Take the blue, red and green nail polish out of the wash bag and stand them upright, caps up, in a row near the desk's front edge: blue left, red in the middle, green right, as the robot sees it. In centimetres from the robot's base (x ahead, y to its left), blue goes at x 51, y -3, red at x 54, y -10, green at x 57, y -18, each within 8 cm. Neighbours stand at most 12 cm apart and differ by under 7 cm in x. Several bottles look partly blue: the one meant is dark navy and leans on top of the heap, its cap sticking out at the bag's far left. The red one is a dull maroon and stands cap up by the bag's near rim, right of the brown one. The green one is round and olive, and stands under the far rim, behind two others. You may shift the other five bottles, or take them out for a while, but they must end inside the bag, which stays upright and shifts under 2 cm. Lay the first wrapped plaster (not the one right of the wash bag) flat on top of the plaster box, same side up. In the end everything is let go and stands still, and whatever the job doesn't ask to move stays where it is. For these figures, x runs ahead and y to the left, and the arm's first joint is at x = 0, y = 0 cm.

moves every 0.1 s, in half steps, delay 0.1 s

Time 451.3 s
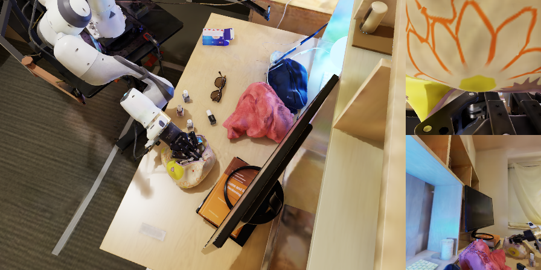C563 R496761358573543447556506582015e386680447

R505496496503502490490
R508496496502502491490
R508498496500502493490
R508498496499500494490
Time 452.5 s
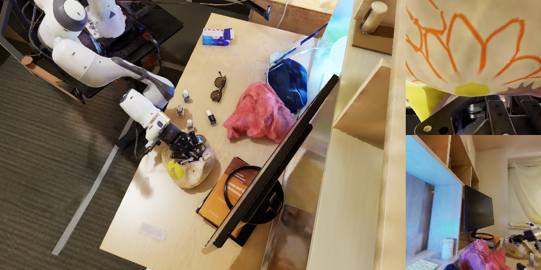C563 R497761358575540446557503582015e383684448

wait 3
R502500501501502498490
R502500501501502496490
R500498503502502494490
R500498503500502493490
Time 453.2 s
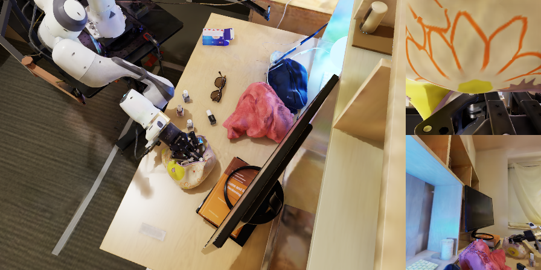C563 R497761358575540447557503582015e383684448

R499496502502502491490
R496496502500502490490
R493496502501504488490
R492494501501504488490
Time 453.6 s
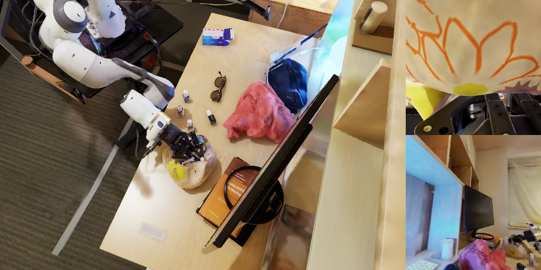C563 R498761358576538447557502582015e383686448

R490494500502504491490
R490496500500504493490e479520504
R492496501500502493490e482518504
R492498501
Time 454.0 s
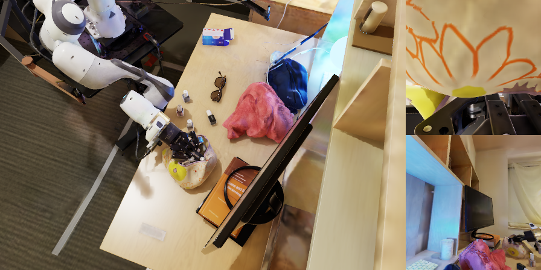C563 R498760358576536446558499582015e382688448

R492500501
R492500501
R494500501
R494502501
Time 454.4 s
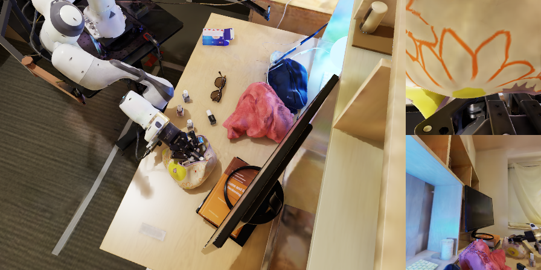C563 R497760358577535446558498581015e380689448

R496502502
R496502502
R498502503
hold
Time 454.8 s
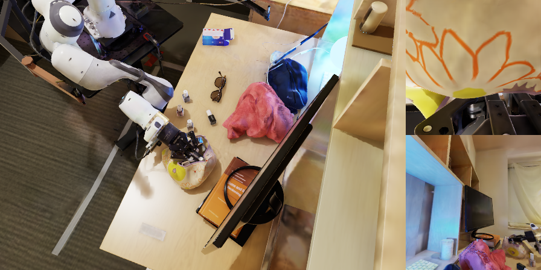C563 R497760358577534446558498581015e380690448

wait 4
R499498502
R499496502
R499492502
R499490502
R498486503
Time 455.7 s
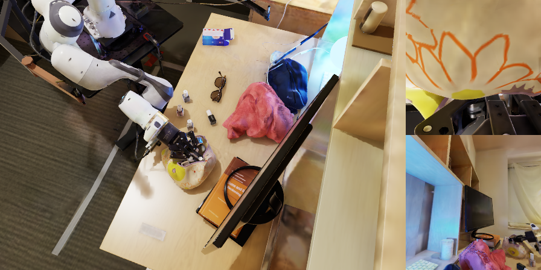C563 R496760358577534446558498581015e379690448

R498484503
R498480506
R497478508
R496476509
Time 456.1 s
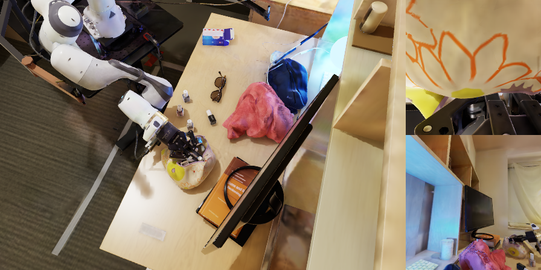C563 R496759359577534446558498581015e379690449

R496476509
R497480508
R498484506
R500488503
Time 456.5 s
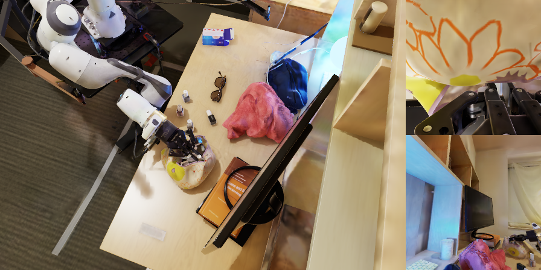C563 R495758360577533446558498581015e378688449

R500490503
R502490501
R502490501
R502490501
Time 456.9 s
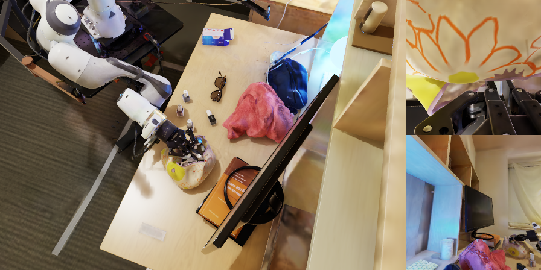C563 R495757360577533446558498581015e378688449

R502494501
Re500494500
hold
R504504501
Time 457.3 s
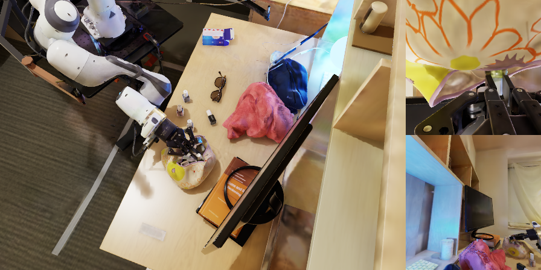C563 R495756360577534446558499581015e377685448

R506502499
R504500498
R504500498
R502500497
R502500497
R502500497
R502500497
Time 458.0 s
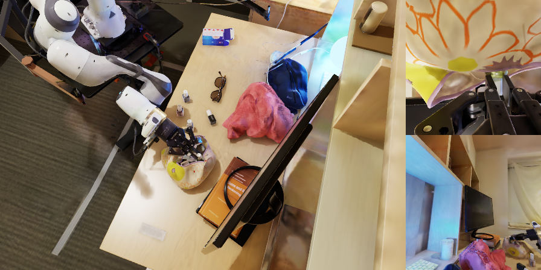C563 R495756360577535446558499582015e378685448

R502502497
hold
hold
hold
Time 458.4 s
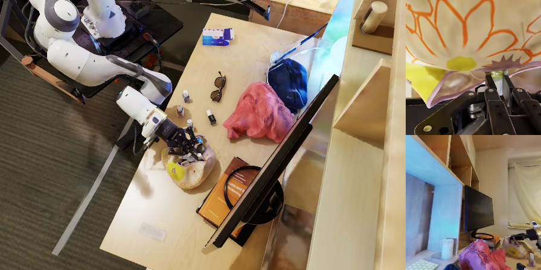C563 R495756360577535446558499582015e378685448

R498500496
R498500496
hold
hold
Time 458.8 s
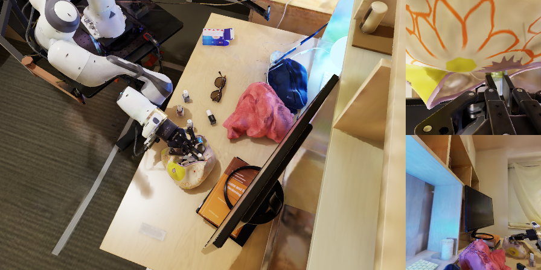C563 R495756360577534446558498581015e378686448

hold
hold
hold
hold
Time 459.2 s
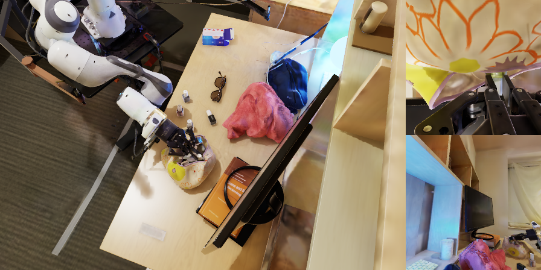C563 R495756360577534446558498581015e377685448

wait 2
R494498508
R488494516
R482480521500498503490
R479466529501498506490
R473446537502494511490
R467430541504492515490
R453436557505490516490e450376520
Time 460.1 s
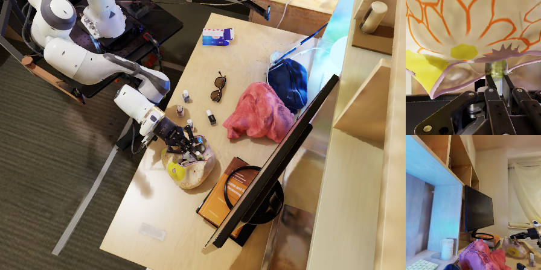C563 R493753362577535447557499582015e375682449

R441450576508488516490e436384529
R431474593509488514490
R425492604509488512490
R444502585506490509490
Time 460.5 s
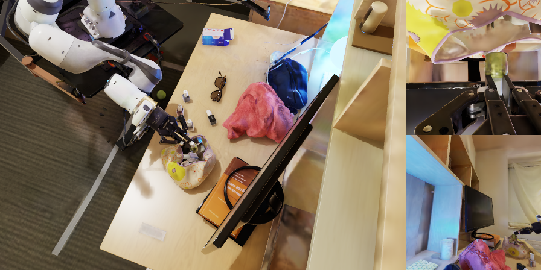C563 R487745368578539451553501585015e367671452

R446504587505490506490
R447504588505490506490
R460502570504492505490
R452508574502492507490
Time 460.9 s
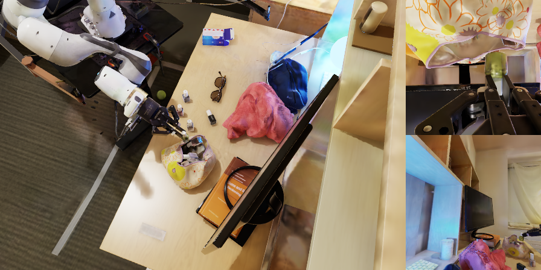C563 R480746379580541455549500587015e358667455

R447514578502492507490
R457512565502494507490e453482530
R450526567504492508490e445492534
R446536572505492506490
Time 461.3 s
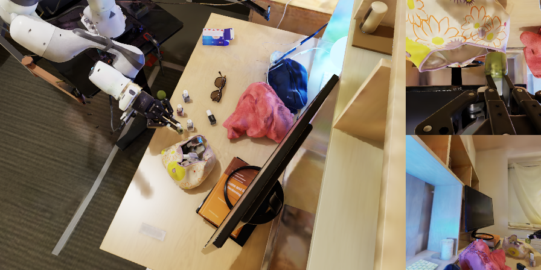C563 R475747387581542458546501589015e351667459

R460528557505494504490
R461536559504494501490
R465544557504494501490
R469546552
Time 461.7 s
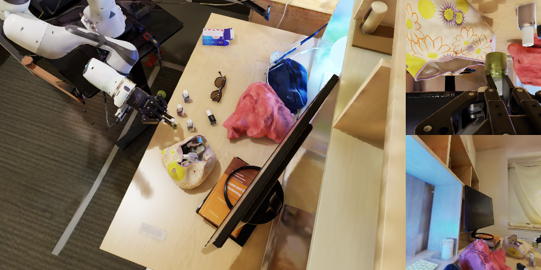C563 R469751394581544462542501591015e344668463

R475550541
R482548531
R488546523
R491534516
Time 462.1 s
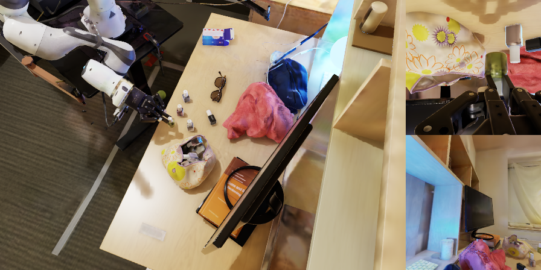C563 R466757399582545464541500591015e341673465

R491530508
R490528503
R489530502
R489532502e492528504
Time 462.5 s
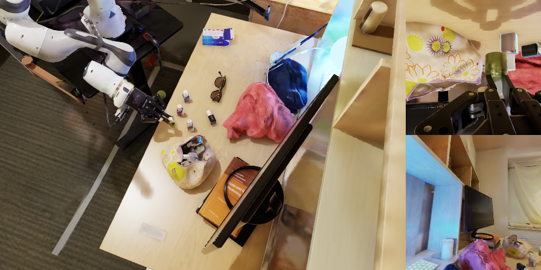C563 R467760400582544464540500592015e340676465

R492532501e492530504
R492534501
R492528501
R492522501
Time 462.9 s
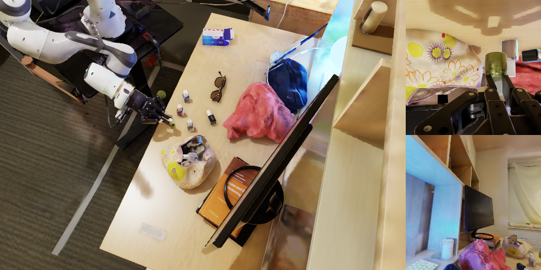C563 R466763401582544464540501592015e340679466

R492518501
R492518501
R492518501
R492518501
R492518501
R492518501
R492518501
R493516500
